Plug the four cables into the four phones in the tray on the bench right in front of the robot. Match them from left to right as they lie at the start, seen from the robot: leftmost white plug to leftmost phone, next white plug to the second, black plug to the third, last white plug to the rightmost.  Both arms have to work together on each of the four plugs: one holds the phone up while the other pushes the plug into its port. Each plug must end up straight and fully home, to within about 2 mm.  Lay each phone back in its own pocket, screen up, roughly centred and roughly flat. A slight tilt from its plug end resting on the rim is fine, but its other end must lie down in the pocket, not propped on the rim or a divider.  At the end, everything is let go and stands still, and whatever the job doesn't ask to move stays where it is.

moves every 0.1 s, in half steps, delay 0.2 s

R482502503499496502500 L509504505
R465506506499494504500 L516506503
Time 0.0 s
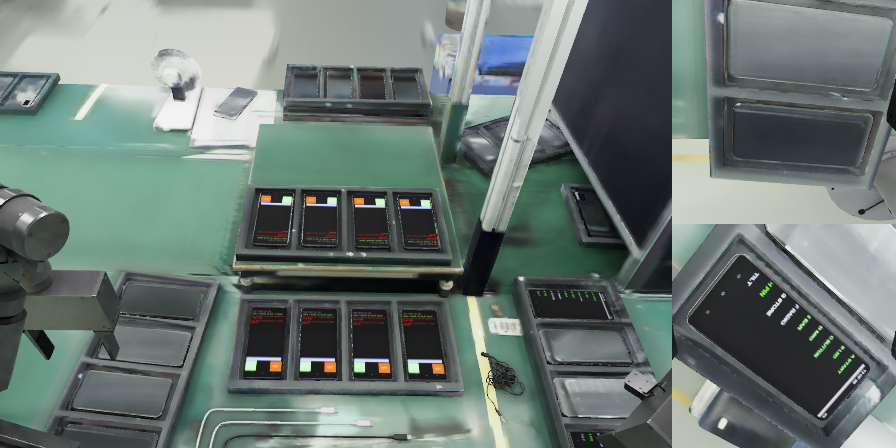C545 R614696342498597526577485562094e645683293 L404691364502600503600498500094e393672316

R424510511502486509500 L535512510
R391512516503478511500e460506517 L551518519
R375514520502476513500e455504520 L560522522e521496508
R370514523502476513500 L565522521e520494510
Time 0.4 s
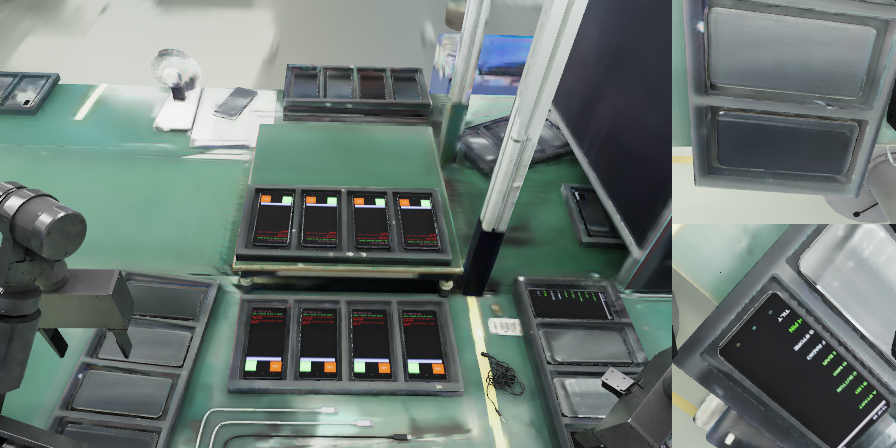C545 R598698345489596526570489570094e638685295 L411694367502600503600498500094e396671317

R369516520500474513500 L562522522498500501500
R371516521502474513500 L560522522
R371514521502476513500 L562520522
R369514520502476513500 L564520523
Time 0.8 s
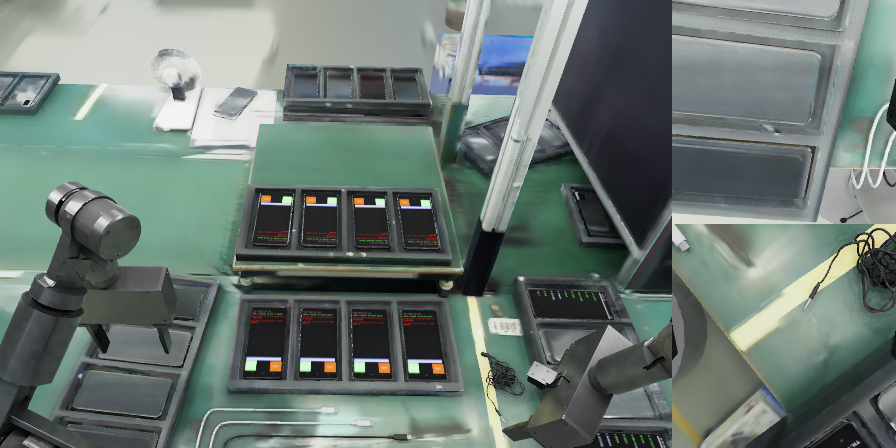C545 R570700350474593524556494582094e626686298 L425699373502600501600498500094e403670319

R369516520502476513500 L562522522
R367516520500474513500 L564522523
R367516520500474515500 L564522523
R372514519502476515500 L562522522498500501500e527478516
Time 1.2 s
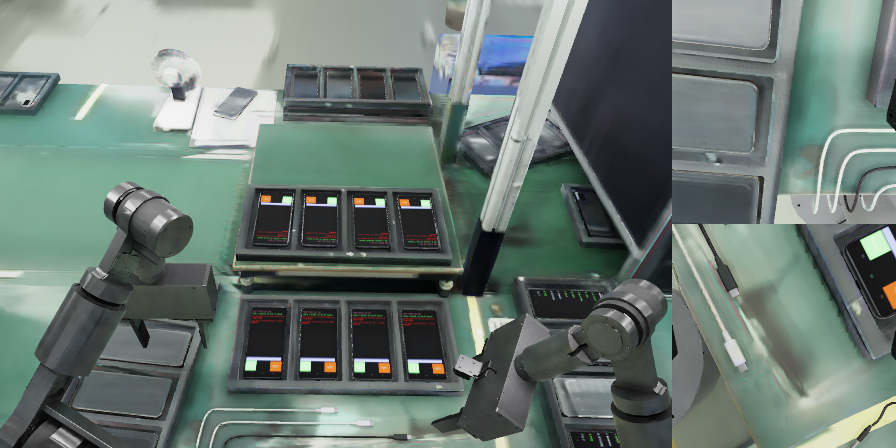C545 R542703354460590519540498592094e612687301 L439703378502600501600498500094e411668321

R372514519502476513500 L562522522e526474518
R372514519502476513500 L562520524
R372514519502474513500 L562520522
R367516520502474513500 L564520523
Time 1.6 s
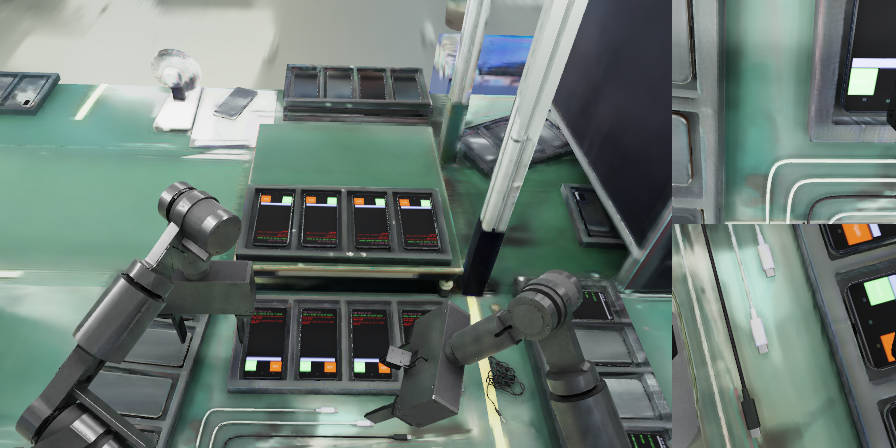C545 R514706359447584512523500597094e599684304 L453708384501600500600499500094e419664324

R374514519502476513500 L562520522498498501500e529462521
R382514518500478513500 L556520521e524458524
R415510513502484509500 L539512516
R444506507501490504500 L526506510
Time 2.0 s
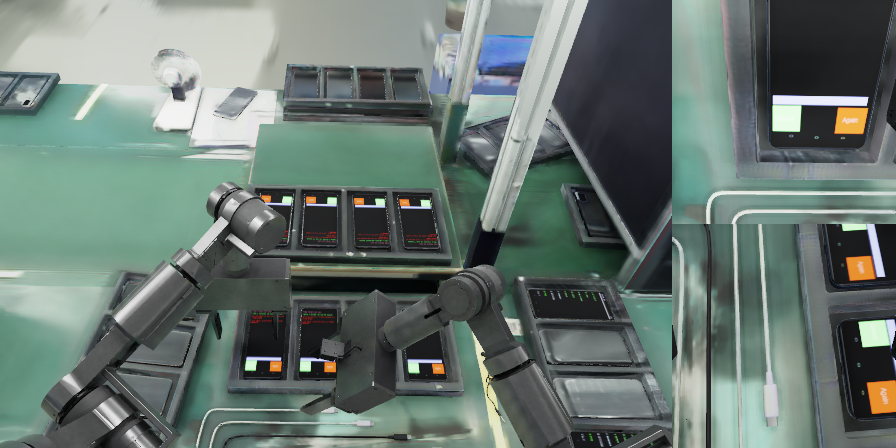C545 R487708364437578503504499600094e586679307 L467713390501600500600499501094e426658327

R476506503 L510502503
R496504501 Le493496504
R502504499 L499502498e491498504
R504506501 L497502497
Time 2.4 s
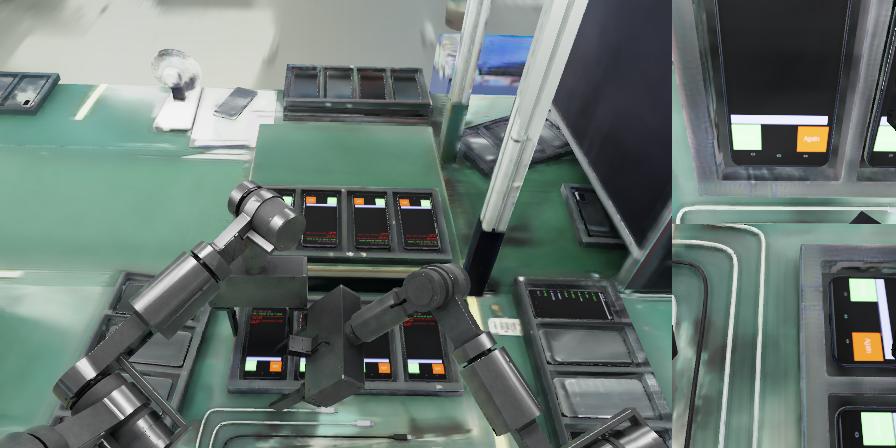C545 R479709364435576500499499600094e579675309 L471714391501600499600499501094e429654329

R502506501 L497500497
R502506499 L497500497
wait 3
R496514501499500502500 L498514493500502500500
R489528501500502506500 L498526485
R488536499500502506500 L499520489
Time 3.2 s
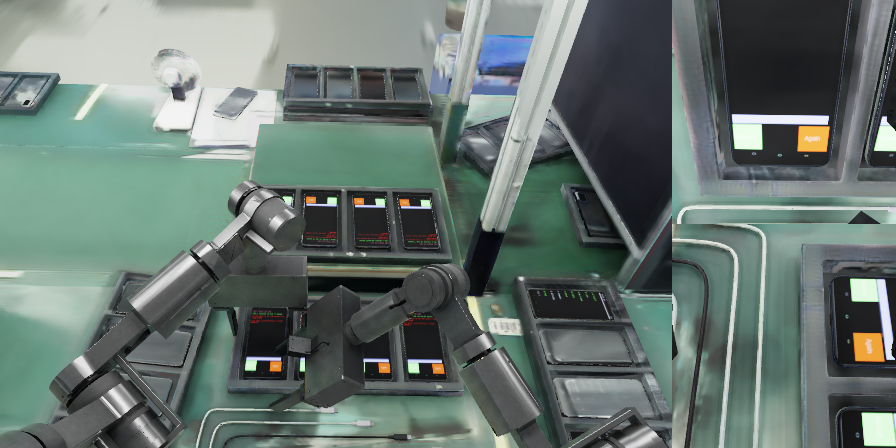C545 R479710364435576500499499600094e579675308 L471714391501600500600499501094e427654329

R488536499500500506500 L499506498e483494508
R495526496 L500508500e480490511
R504520493 L502514499
R507520490e517508499 L504514499
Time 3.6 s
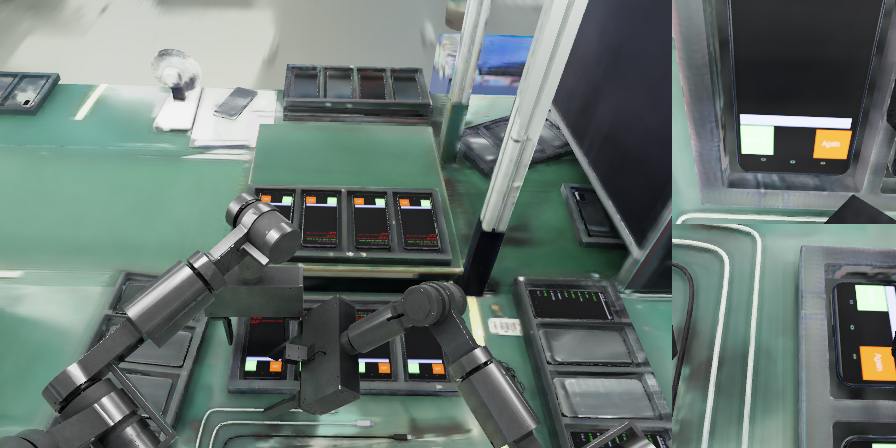C545 R476715364430572501498497600094e580678306 L468719389499600499600501502094e425656328

R505522489e516508501 L504510499
R503510497 L500506500
Le492494506
Le492494506
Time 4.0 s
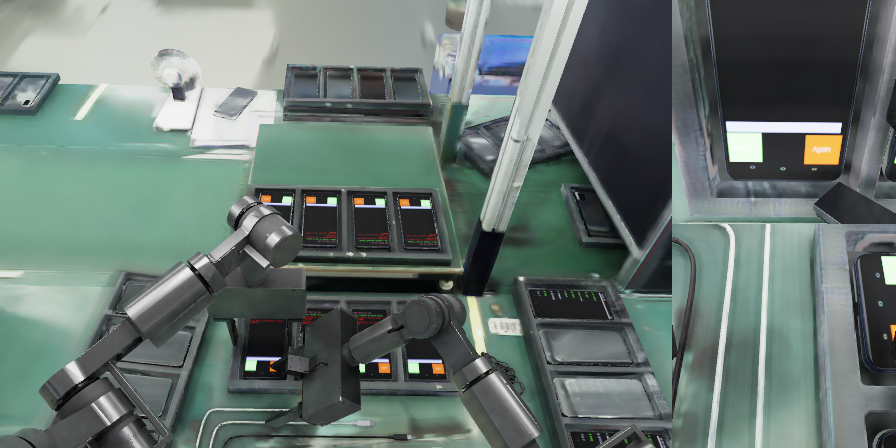C545 R477719362432573500499499600094e582680305 L470719389501600500600499501094e424656329

hold
hold
hold
R503510490 L502510499501502502500
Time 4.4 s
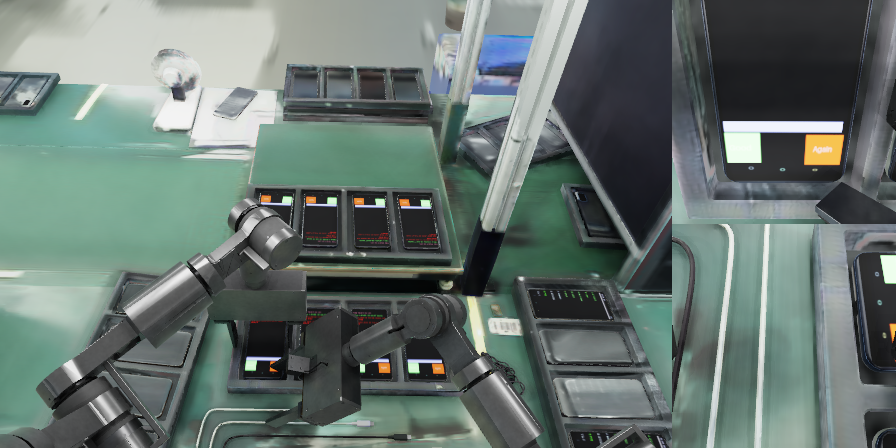C545 R477720362432573500499499600094e582680304 L470720389501600499600499500094e423656329

R508522481 L504518499
R506522485 L500516500
R503516490 L500510500
R500510492 L500506500e485492508
R501508490e512504501 L500504500e483488510
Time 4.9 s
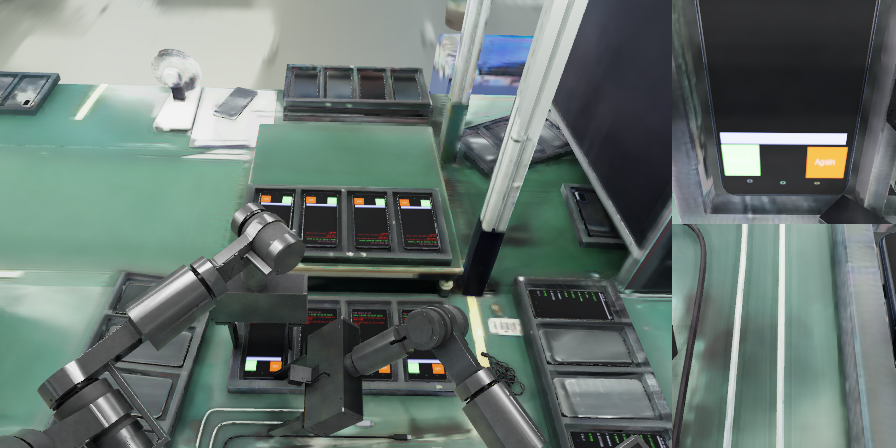C545 R478723359431573500499499600094e583682302 L470722389500600500600500499094e423656329

R502506494e511500505
R501504498
R501502498
hold
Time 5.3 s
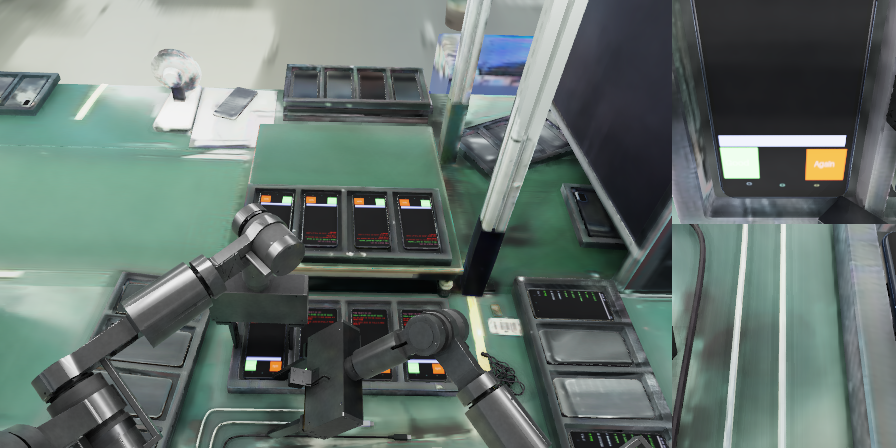C545 R478723359431572502500497600094e585683302 L471722390499600501600501499094e422655330

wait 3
R501502496
R502502499
R501500502498498499500
R501500502
R501502504
R501502504
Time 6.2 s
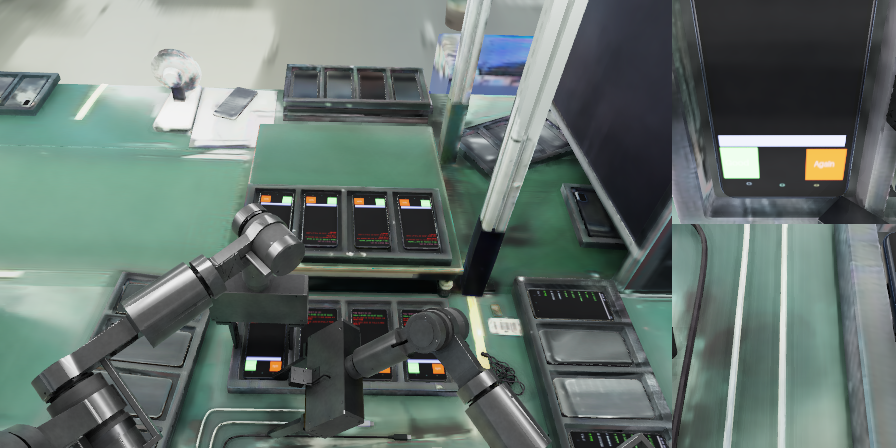C545 R478723359431572500498498600094e585682303 L471722390499600501600501499094e422655330

hold
R503502505
R502500507e509494511
R501500504e509494513
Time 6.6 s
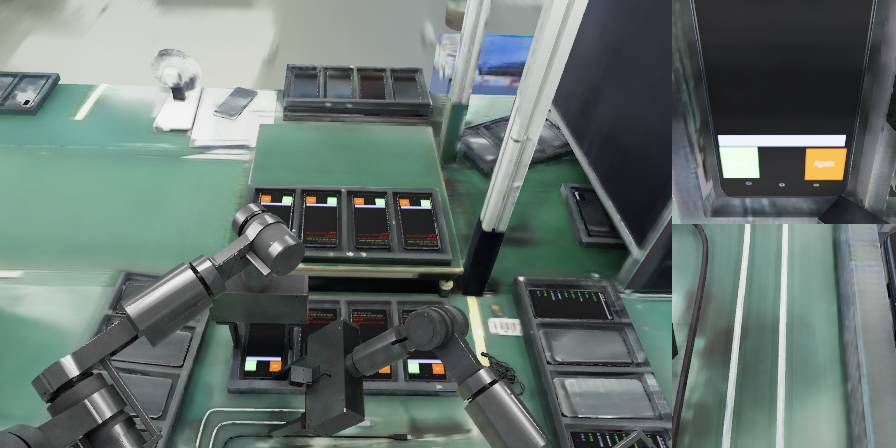C545 R478723360431572499498499600094e585682304 L471722390499600501600501499094e422655330

R503502505
R501500504
R501500504
R502502507
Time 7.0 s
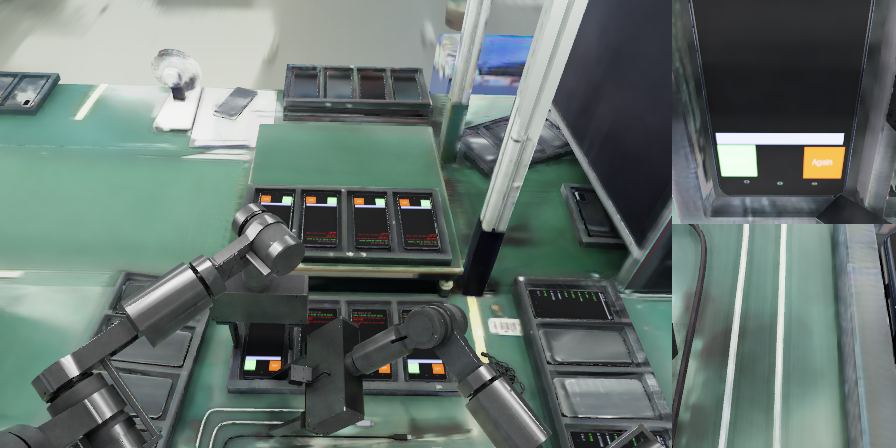C545 R478723360431572499497499600094e586681305 L471722390499600501600501499094e422655330

R502502507
R502502507
R501502504
R501502504
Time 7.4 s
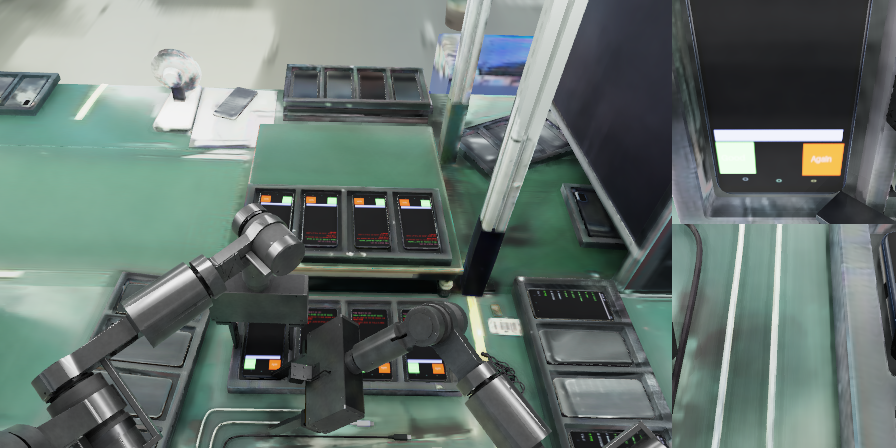C545 R478723361431572499497499600093e585681306 L471722390499600501600501499094e422655330

hold
hold
hold
R500500500
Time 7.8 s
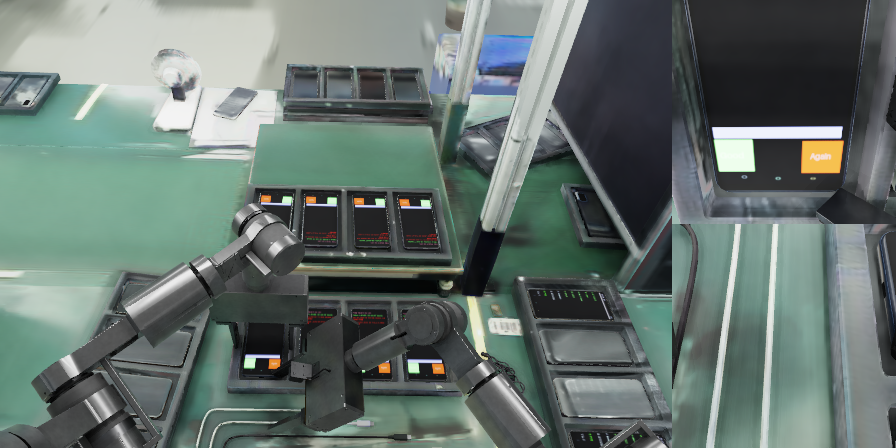C545 R478723361431572499497499600093e585680306 L471722390499600501600501499094e422655330

hold
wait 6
R500500487
R497498474
R492500479
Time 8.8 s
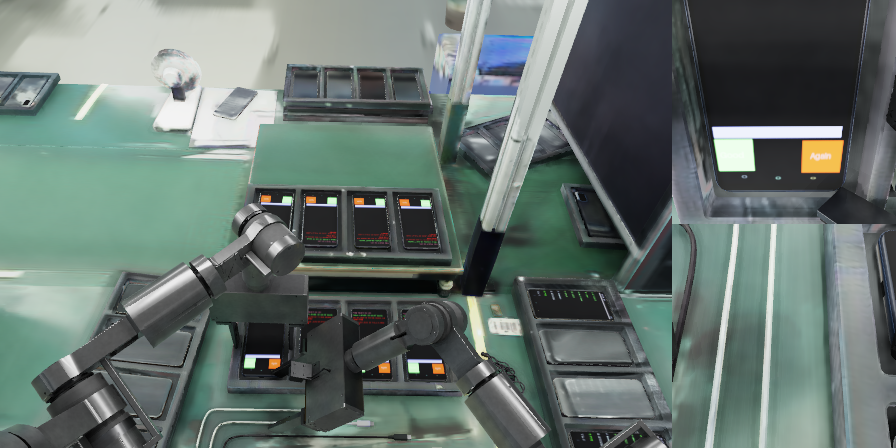C545 R478723361431572500499499600093e585681305 L471722390499600501600501499094e422655330

R487500494
R484500497 Le488492507
R484500499 Le487490509
R490500507
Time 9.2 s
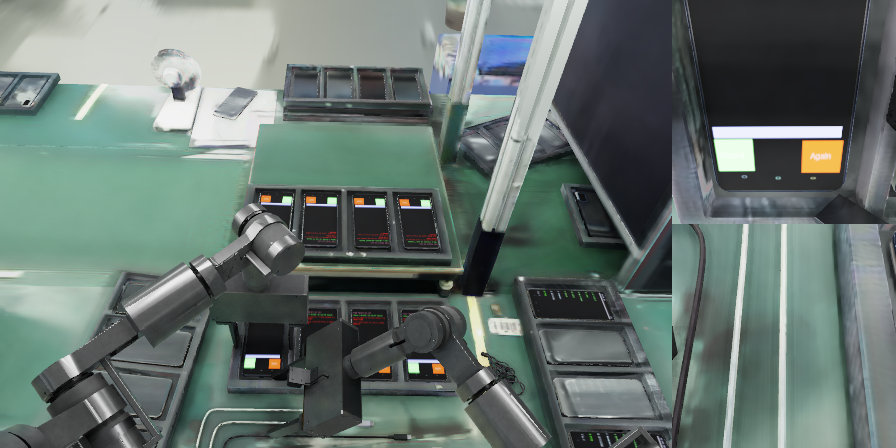C545 R477724359432573501499499600094e585681304 L471722390499600501600501499094e422654330

R496500515
R498498514e506490514
R500496508e509494511
R501498504
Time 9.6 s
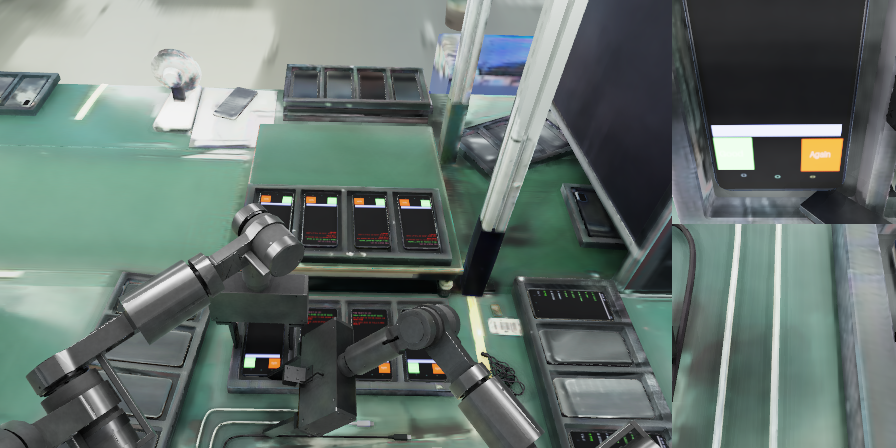C545 R475724360432573499499500600094e584680306 L471722390499600501600501499094e420653331

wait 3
R499498502
R499496502
R499488502
R499482504
R499476504
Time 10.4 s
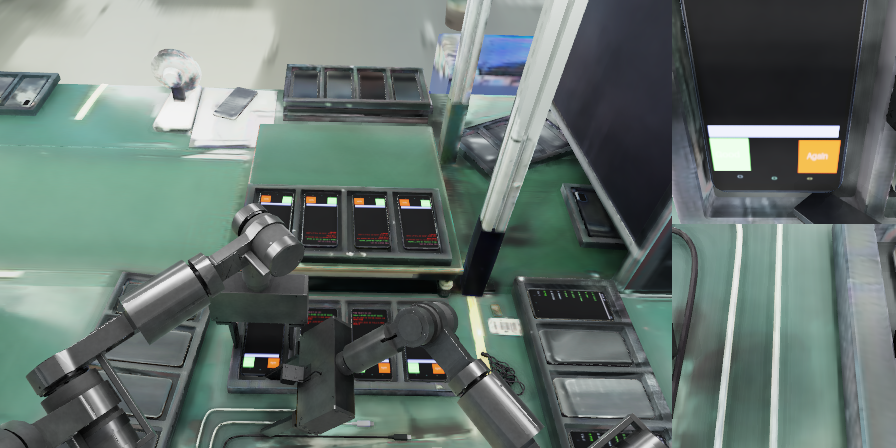C545 R475723360432573499498500600094e584679307 L471722390499600501600501499094e420653331

R499472504
R499476504
R499480504
R499490504
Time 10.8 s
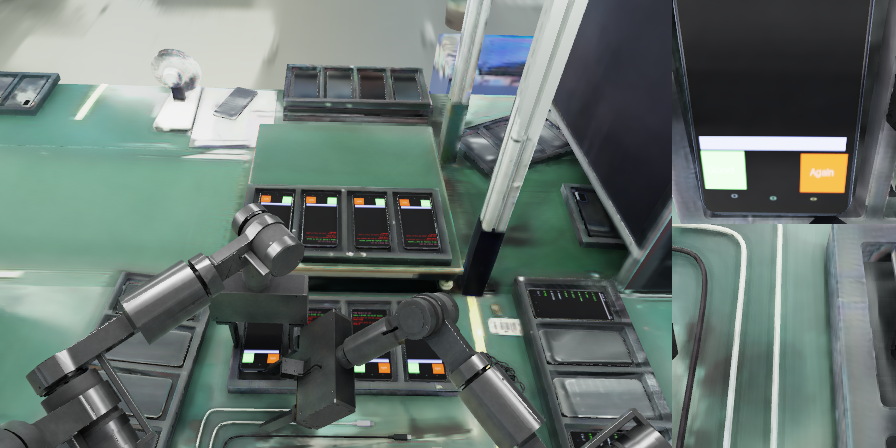C545 R475719361432573498498501600094e584678308 L471722390499600501600501499094e420653331

R499496502
hold
hold
L500498500499498498492
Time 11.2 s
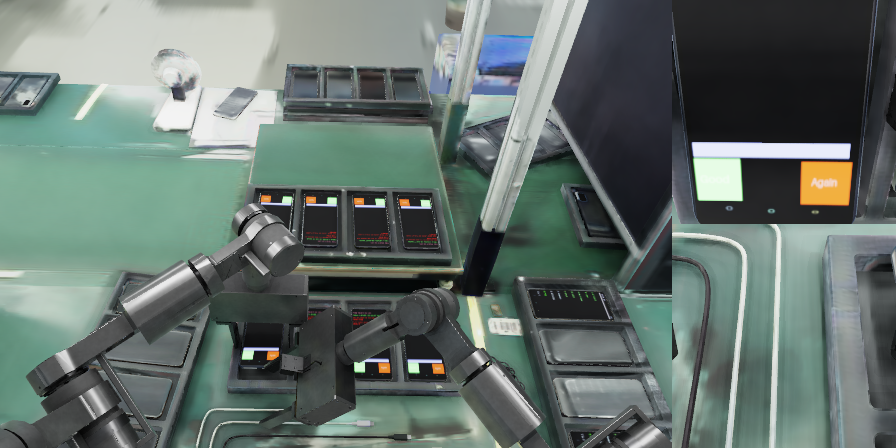C545 R475717361432573498498500600094e584677309 L471722390499600501600501499094e420653331

L498498499499498498492
L496498499500500500478
L498500499500500500480
L498502499500500500493
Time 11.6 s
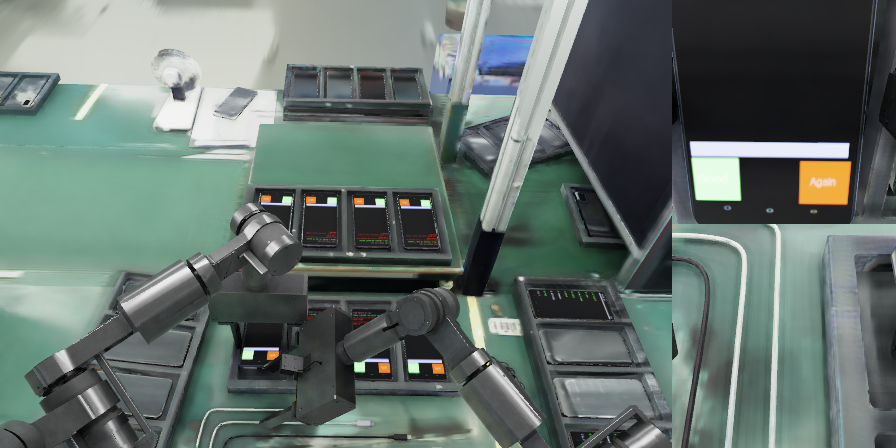C545 R475717361431573499498500600094e584677309 L470722389500600500600500499075e420653331

L500500500500500500494
L500500500500500500494
L500500500500500500494
L500500500500500500489
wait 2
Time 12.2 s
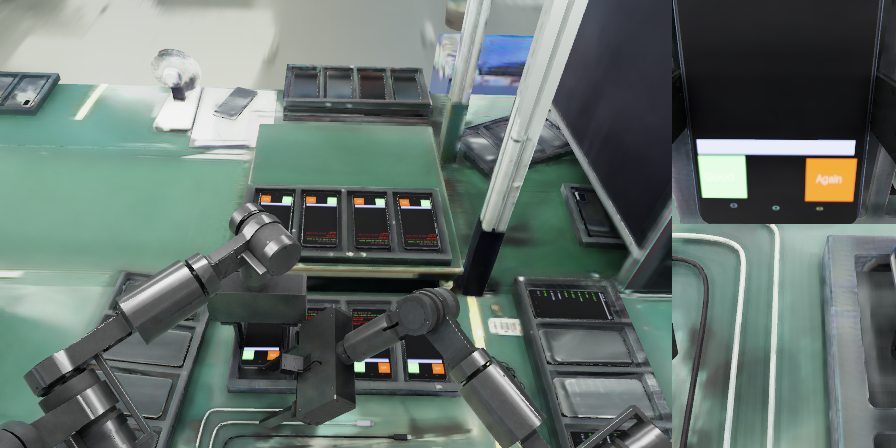C545 R475717361431573499498500600094e584677309 L470722389500600500600500499074e420653331

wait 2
R506496493 L501498496
R510494486 L500494494
R556470493 L500474494
R599450502 L503454497
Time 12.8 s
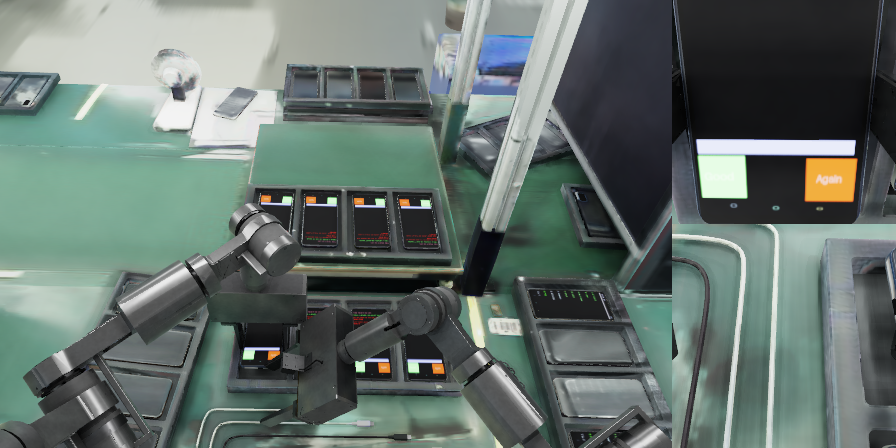C545 R476716361431572500498499600094e587678309 L470722389501600500600499499074e419653331

R617458522 L523464494502522499490
R617474528499502502500 L540482491505546497490
R619486541 L550492487506558493490
R621496550498500501500 L554498487506560493490
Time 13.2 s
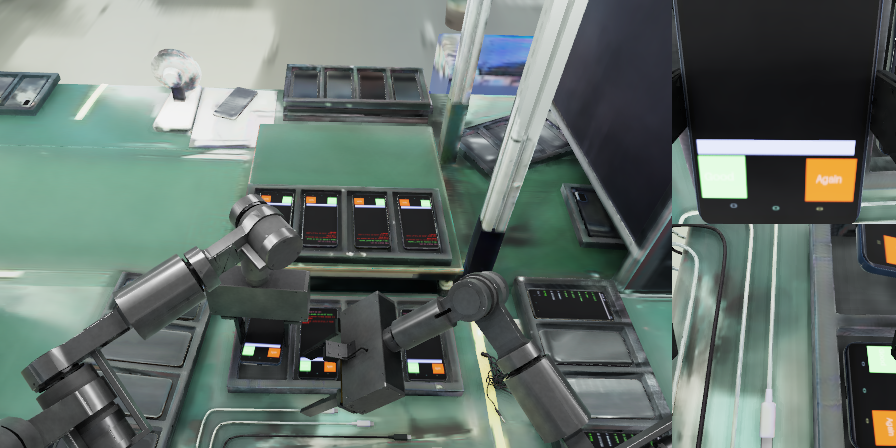C545 R498707364431572501499498600094e601679311 L474716387501600501598499483074e419652332

R618500551497500503500 L553500488506560493490
R616498551e555492504 L553500488506562493490
R596500541e539492503 L556500487506564493490
R574502532498502501500 L556498487506564493490e529506494
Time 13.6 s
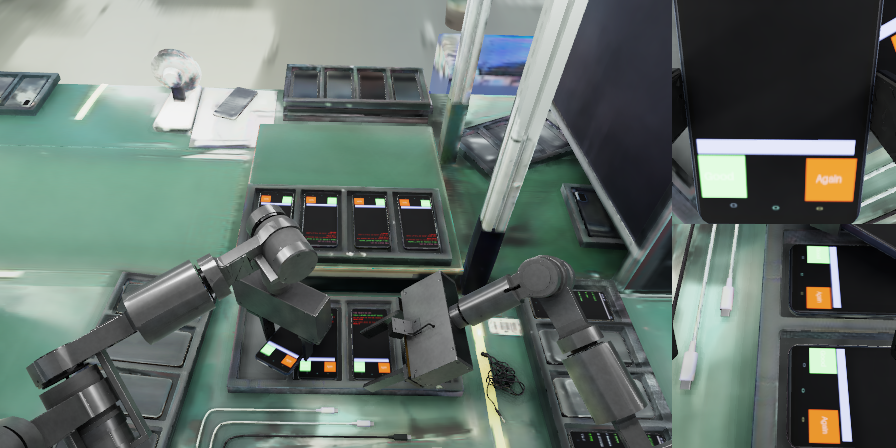C545 R524706375429571500498498600094e615678312 L486716384508600504579496439074e422651332

R533508516 L556498487508562494490e532508491
R499510504 L558498486508562494490
R494506498 L556500485506562493490
L554500487506562495490
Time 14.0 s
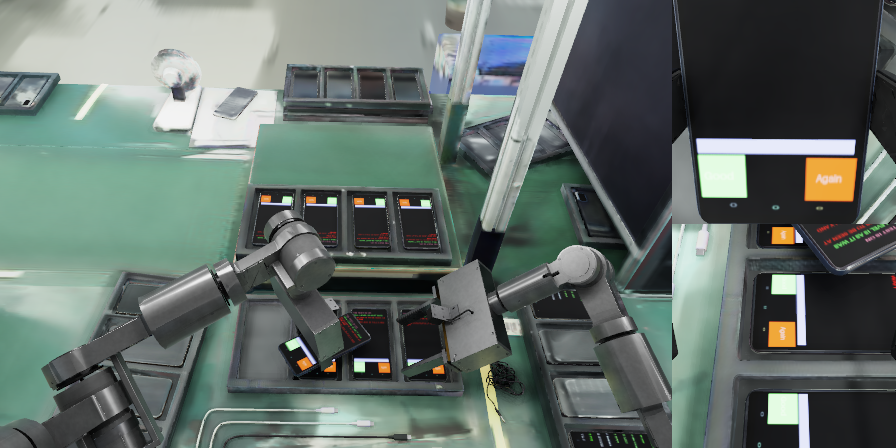C545 R533707380429570500499499600094e620676313 L498715381515599504541497409074e426651332

L545498490506548495490e535496494
L531498492503534497490e530506490
L518500495501518498490
L506500500
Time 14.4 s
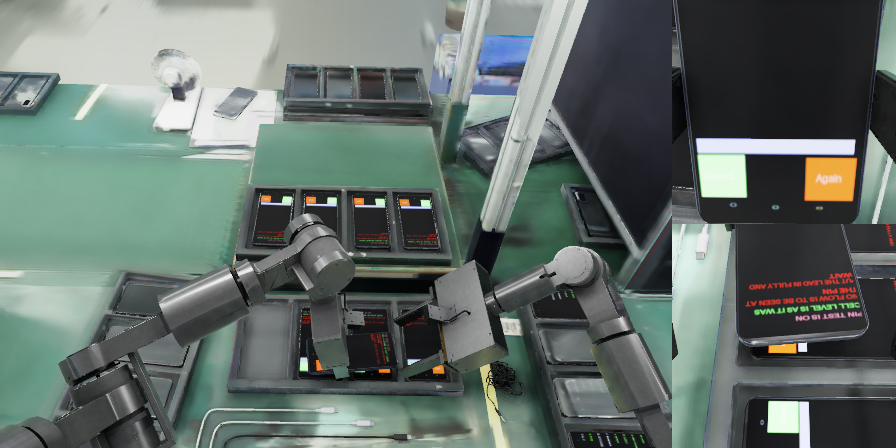C545 R532707380429570500499499600094e619676313 L507715379519598501503501400074e431649331

hold
hold
hold
hold
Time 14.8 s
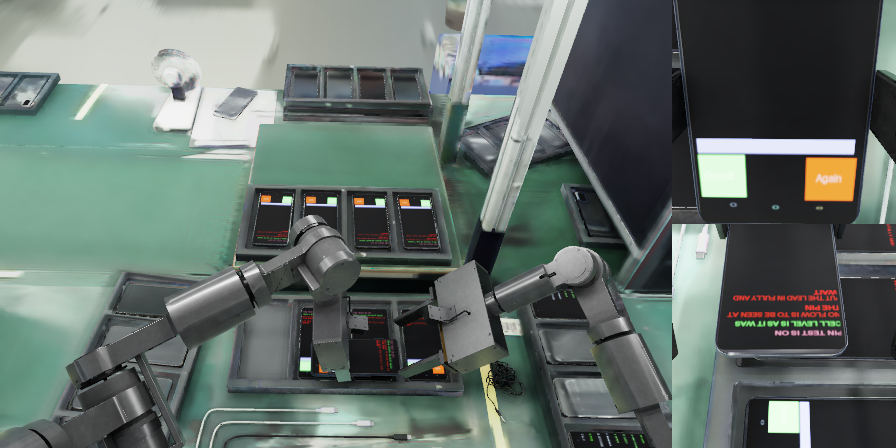C545 R532707380429570500499499600094e619677313 L508716379519598500501500400074e433650331

R492508500
R482514499
R471522498
R468530497
R468532497502498501492
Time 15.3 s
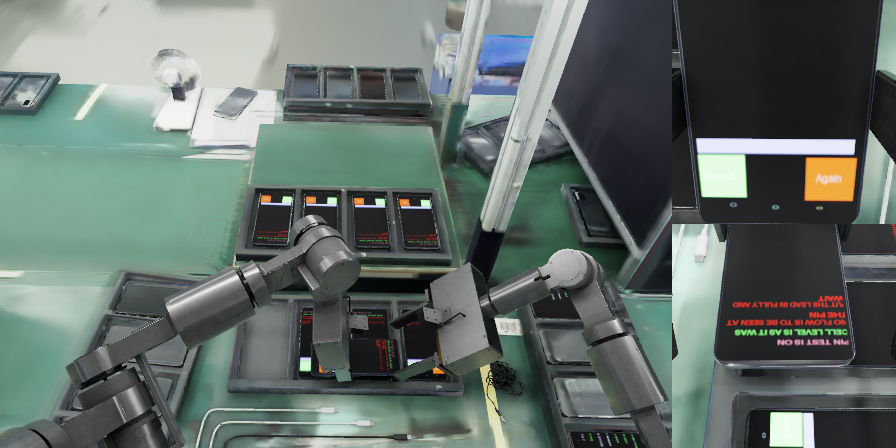C545 R529710379429570500499500600094e617677312 L508716379519598500501500400073e433650331

R469528499502498501492
R484516499500500500481
R494506500500500500483
R498502499500500500486
